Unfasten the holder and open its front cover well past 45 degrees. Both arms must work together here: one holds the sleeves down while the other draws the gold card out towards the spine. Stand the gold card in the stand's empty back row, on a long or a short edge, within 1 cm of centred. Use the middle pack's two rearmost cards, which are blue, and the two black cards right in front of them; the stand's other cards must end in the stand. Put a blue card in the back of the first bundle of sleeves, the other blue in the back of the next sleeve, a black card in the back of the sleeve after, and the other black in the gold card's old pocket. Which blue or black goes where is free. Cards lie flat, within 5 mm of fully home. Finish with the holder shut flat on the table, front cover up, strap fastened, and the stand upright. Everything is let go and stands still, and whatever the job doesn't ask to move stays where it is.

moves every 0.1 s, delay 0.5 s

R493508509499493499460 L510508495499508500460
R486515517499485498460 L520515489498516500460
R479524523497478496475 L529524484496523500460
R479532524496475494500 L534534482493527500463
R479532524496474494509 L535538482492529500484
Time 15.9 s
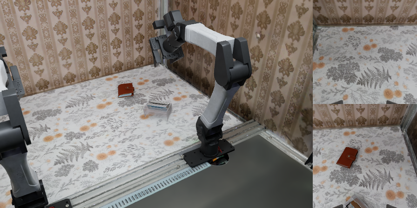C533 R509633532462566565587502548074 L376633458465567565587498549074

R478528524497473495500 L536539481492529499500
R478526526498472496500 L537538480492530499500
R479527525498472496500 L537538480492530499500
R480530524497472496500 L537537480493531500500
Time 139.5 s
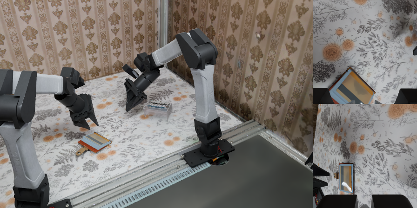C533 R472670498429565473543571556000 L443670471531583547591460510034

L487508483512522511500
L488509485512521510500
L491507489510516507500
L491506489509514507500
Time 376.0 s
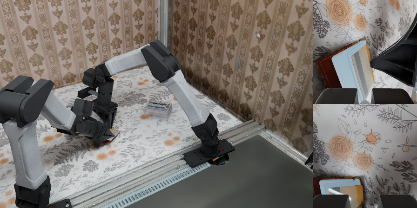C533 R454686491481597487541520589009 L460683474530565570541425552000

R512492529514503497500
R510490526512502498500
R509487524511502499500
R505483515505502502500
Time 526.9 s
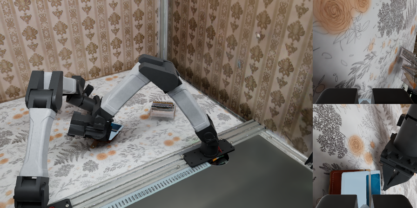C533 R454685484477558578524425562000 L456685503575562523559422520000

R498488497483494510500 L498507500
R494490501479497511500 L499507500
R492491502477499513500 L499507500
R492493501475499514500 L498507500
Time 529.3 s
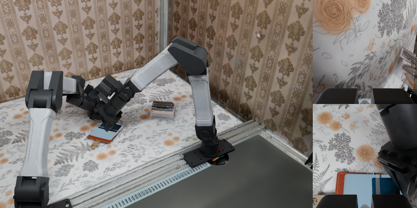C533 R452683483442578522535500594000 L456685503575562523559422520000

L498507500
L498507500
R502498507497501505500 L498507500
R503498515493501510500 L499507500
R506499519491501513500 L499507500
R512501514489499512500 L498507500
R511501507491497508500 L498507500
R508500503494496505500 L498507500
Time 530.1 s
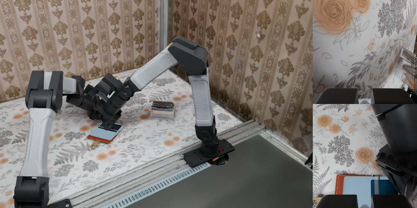C533 R451682484441578522535501594000 L456685503575562523559422520000

R505499498497496503500 L498507500
R505501499499497502500 L498507500
R507503501500497501500 L498507500
R508504503 L498507500
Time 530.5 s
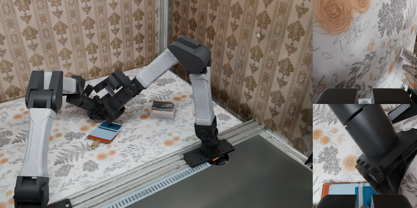C533 R452682493433572519538512591000 L456685503575562523559422520000

R509505503 L498507500
R508506503 L498507500
R509507504 L499507500
R508508502 L498507500
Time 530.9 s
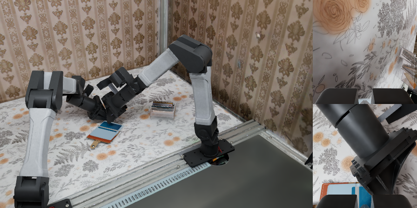C533 R453682494430570514537518591000 L456685503575562523559422520000

R506508499 L498507500
R506508496 L498507500
R506509495 L498507500
R506509496 L498507500
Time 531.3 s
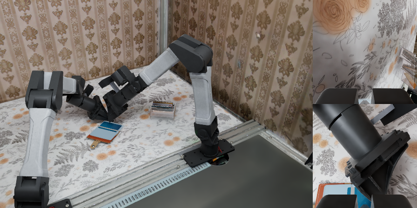C533 R453681497429569514537519591000 L456685503575562523559422520000

R506509496 L498507500
R505507496 L499507500
R503504497 L499507500
R501502498 L498507500
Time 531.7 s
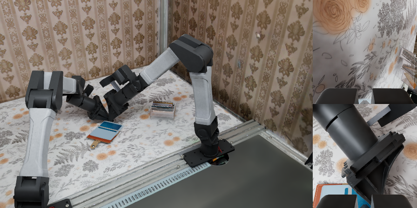C533 R454681498429569514536519591000 L456685503575562523559422520000

L498507500
L498507500
L498507500
L498507500
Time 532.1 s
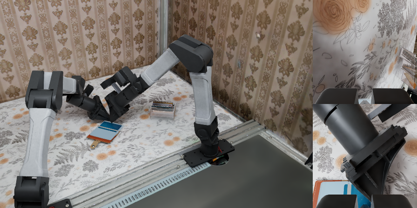C533 R455683497430570514536518592000 L456685503575562523559422520000

L498507500
L499507500
L499507500
R500500500 L498507500
R500502501 L498507500
R500503501 L498507500
R500504500 L498507500
R501505499 L498507500
R501506499 L498507500
R501506500 L498507500
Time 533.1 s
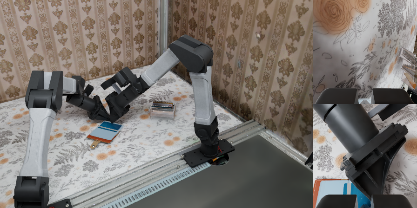C533 R455683497429570514535518592000 L456685503575562523559422520000

R500506500 L498507500
R501507499 L498507500
R501508499 L499507500
R502509499 L499507500
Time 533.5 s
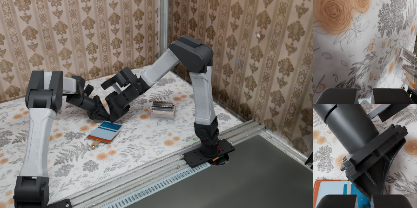C533 R455683497429569514535518592000 L456685503575562523559422520000

R502509499 L498507500
R502509499 L498507500
R501508499 L498507500
R501507499 L498507500
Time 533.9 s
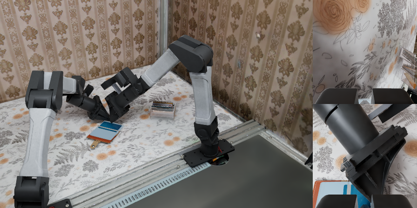C533 R455683497428568514535518592000 L456685503575562523559422520000

R501507500 L498507500
R501506500 L498507500
R501505500 L498507500
R500503499 L498507500
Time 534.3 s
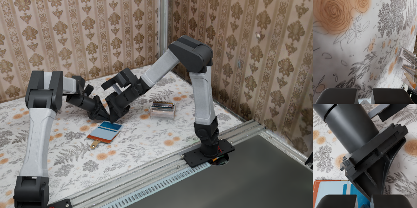C533 R455684497428568514535518592000 L456685503575562523559422520000

R500503499 L499507500
R500503500 L499507500
R500503500 L498507500
R500503500 L498507500
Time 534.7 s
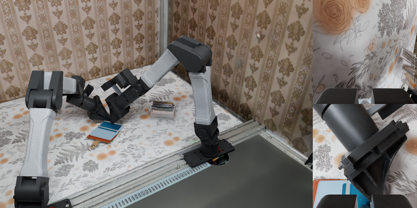C533 R455685497429569514535518592000 L456685503575562523559422520000

R500503500 L498507500
R500503500 L498507500
R500503500 L498507500
R500503500 L498507500
R500503500 L498507500
R499503498 L499507500
R499503495 L499507500
R498502494 L498507500
R498503494 L498507500
R497503492 L498507500
R497503490 L498507500
R497503488 L498507500
R497503487 L498507500
R497503485 L498507500
R497503484 L498507500
R497503482 L499507500
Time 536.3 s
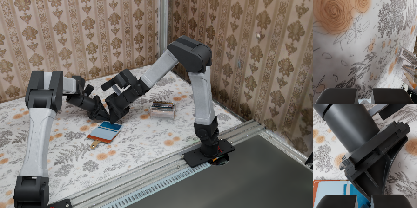C533 R455685497429569514535517592000 L456685503575562523559422520000

R497503481497499499500 L499507500
R498503482496499500500 L498507500
R499503483496499500500 L498507500
R500503483496498500500 L498507500
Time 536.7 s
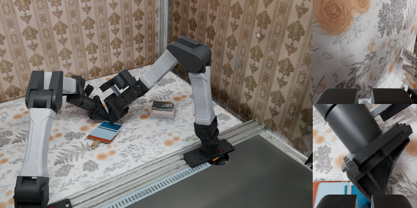C533 R454685497429569517536515592000 L456685503575562523559422520000

R501503486496498499500 L498507500
R501503486496499499500 L498506500
R501503487496499499500 L498507500
R501503487496499499500 L498507500
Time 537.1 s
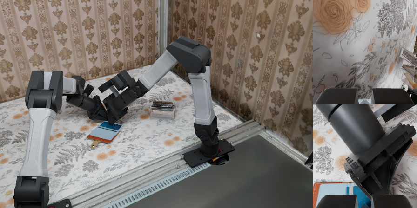C533 R453685496429569518537514592000 L456685503575562523559422520000

R502503487496498499500 L499507500
R501503488496498500500 L499507500
R501503488496498500500 L498507500
R502503487496497499500 L498507500
R502503487497497499500 L498507500
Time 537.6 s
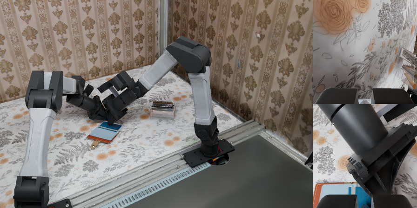C533 R453685495429569518537514592000 L456685503575562523559422520000

R502503488497497499500 L498507500
R502503488497497499500 L498507500
R502503488497497499500 L498507500
R502503488497497499500 L499507500
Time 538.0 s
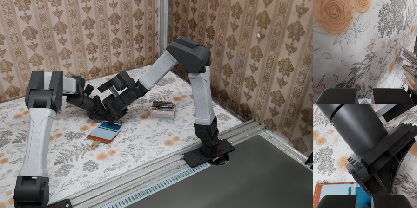C533 R453685495429569518538515591000 L456685503575562523559422520000

R502503489497497499500 L499507500
R502503489497497499500 L498507500
R502503489497498499500 L498507500
R502503491497498499500 L498507500
R502504494497498499500 L498507500
R501504496497498499500 L498507500
R501504498497498499500 L498507500
R501504498497498499500 L499504499
R501504498497498499500 L499502498
R501504499497498499500 L500500497
R501504499497498499500 L500498496
R502504499497498499500 L499495497
R502504500 L498493497
R502504500 L498490497
R502504501 L497487498
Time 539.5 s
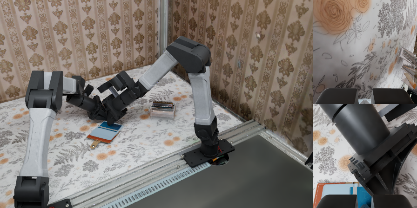C533 R452685494429568517537515592000 L456685503575562523559422520000

R502504502 L494488500
R502504502 L492488501
R502504502 L490489502
R502504502 L488489504
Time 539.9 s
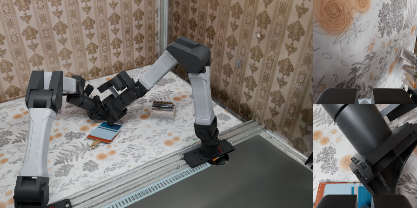C533 R452685494429568516536517592000 L456685503574563523559422520000

R502504502 L488491505501500497500
R502504502 L487492505502500497500
R502504502 L487494505502499497500
R502504502 L486496506
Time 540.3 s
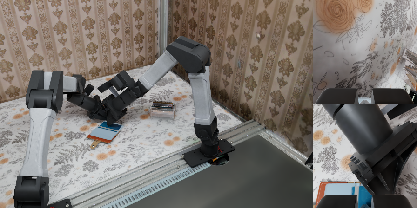C533 R452685494428568514535518592000 L456685502572566522562425522000

R502504502 L487497505
R502504502 L488499505
R502504502 L488500505
R502504502 L488502505
